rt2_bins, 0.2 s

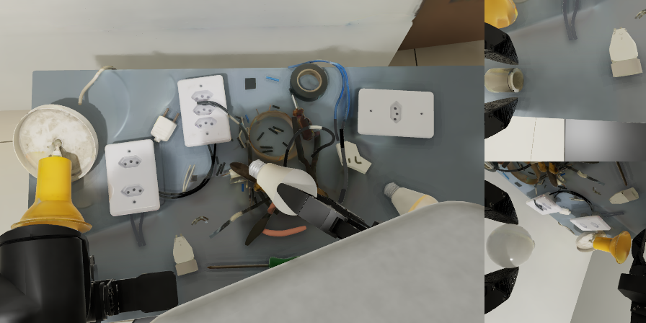R 289 -49 200, 68 69 -26, -7 41 91, 58. L 214 260 19, 12 11 -99, -99 3 -12, 45. Camera 145 34 908, 26 -4 -96, -14 -99 0

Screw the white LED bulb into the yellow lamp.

0 128 128 128 128 128 128 208 128 128 128 129 128 128 100
